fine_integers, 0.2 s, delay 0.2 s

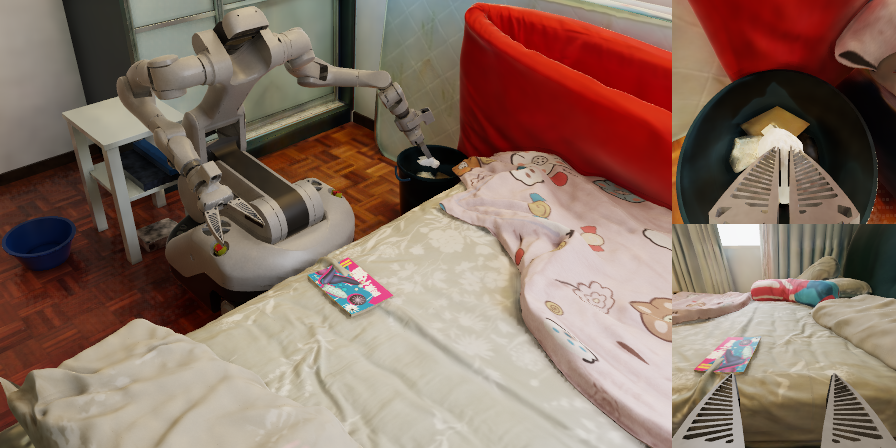R 340 -269 539, 93 -2 -37, -2 -100 -1, 119. L 130 765 315, 24 45 -86, 87 -49 -1, 10. Camera 1585 -1026 1550, -62 55 -56, 66 75 0
33984,-26856,53855,26004,-358,17570,11865,12999,76497,31528,-24015,-14105,-6619,1049

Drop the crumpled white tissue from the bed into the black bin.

33984,-26856,53855,26004,-358,17570,11865,14258,77842,23157,-24335,-14705,-5765,0
